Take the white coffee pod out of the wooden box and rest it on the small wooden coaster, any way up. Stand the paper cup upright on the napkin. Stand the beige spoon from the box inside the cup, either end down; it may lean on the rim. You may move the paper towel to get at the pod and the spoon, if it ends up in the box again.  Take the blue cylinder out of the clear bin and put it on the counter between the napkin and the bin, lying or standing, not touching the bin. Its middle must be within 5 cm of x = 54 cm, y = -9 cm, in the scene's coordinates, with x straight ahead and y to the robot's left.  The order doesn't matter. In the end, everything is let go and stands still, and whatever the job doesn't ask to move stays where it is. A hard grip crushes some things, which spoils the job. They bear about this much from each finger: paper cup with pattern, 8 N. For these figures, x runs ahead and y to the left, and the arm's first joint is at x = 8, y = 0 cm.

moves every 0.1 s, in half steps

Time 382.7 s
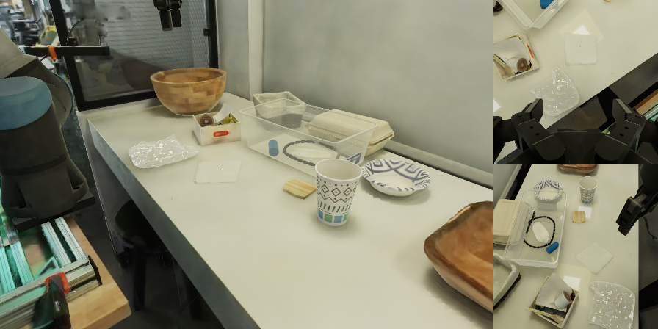C528 R461517440502600501497501400085

R512508506500492503460
R525518513500484503460
R560542530499462508460
R583558543500444513472
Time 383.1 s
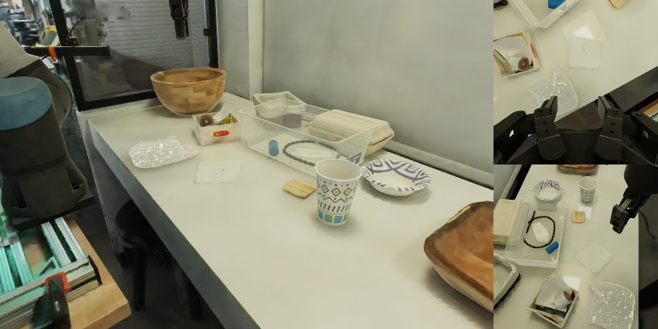C528 R465520443501600501506501400050

R607576555500428517488
R612580558500424517500
R618584559500422517500
R615584559499422518500
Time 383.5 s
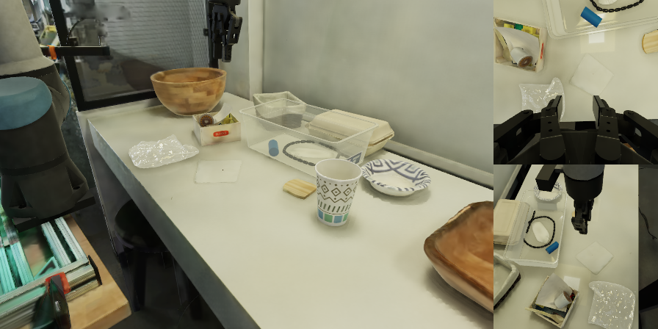C528 R486534453490599498551504414038

R615584559499424518500
R618584559498422517500
R616584557498422517500
R616586557499422518500
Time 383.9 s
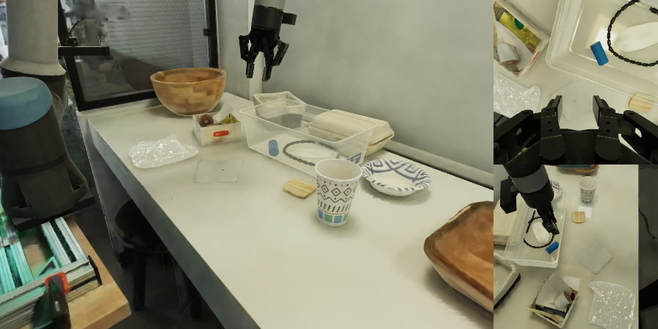C528 R511551465481598489588512454038

R599602548499430518500
R586618540499436516500
R545632516498456511500
R518634501499472506500
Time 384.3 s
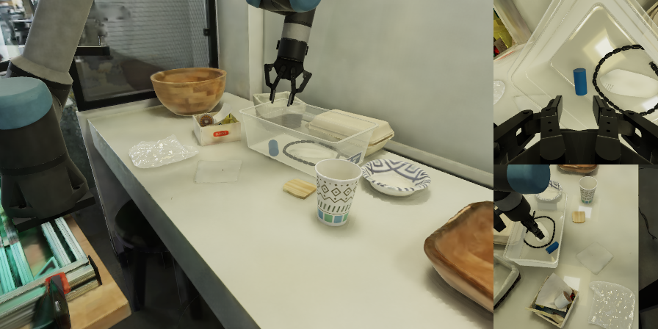C528 R525571471479596482597519488038

R492602489500490503500
R489572488
R490532493
R494518495
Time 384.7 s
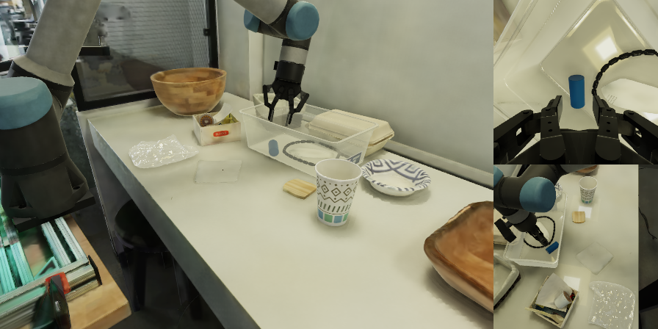C528 R524583470479596481598520491038

R496506498
R496506498
R496506498
R498504497
R498502497
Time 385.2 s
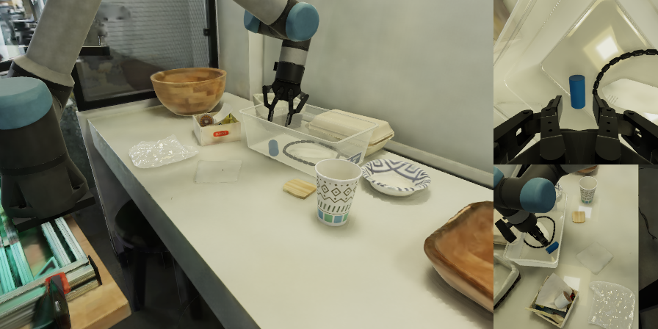C528 R523583469478596481598520491038

hold
hold
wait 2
R496516501493498498500
R488532501487496492500
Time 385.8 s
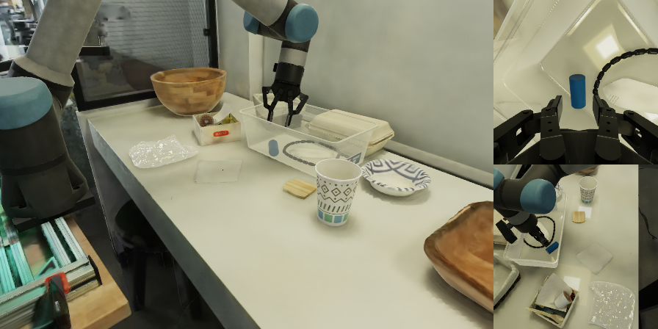C528 R523585469479595479598519491038

R482564496483496490500
R477582490484496489500
R484572489491498494500
R490546493
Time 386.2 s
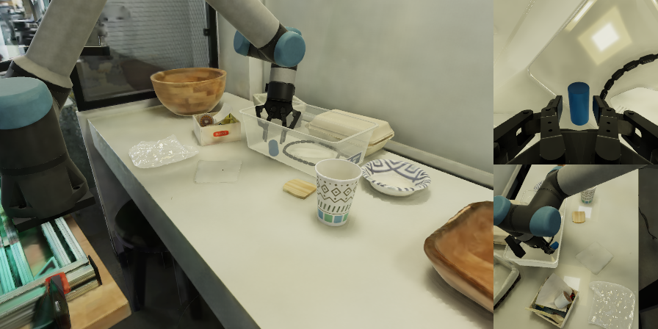C528 R520597467485594470599514492038

R498520497
R497510500
hold
R498502501
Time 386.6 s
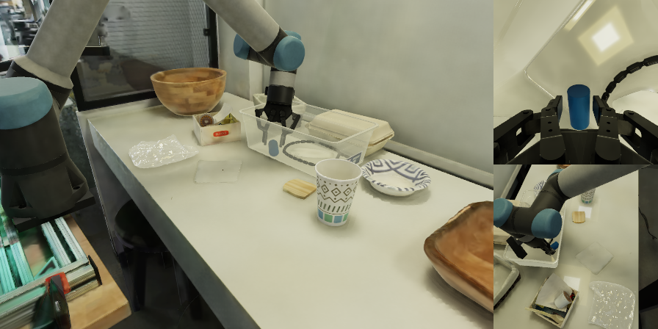C528 R519599467484594470599514491038

R500502500500498500461
R500502500500498500461
R500502500500500500464
R498502501500500500473
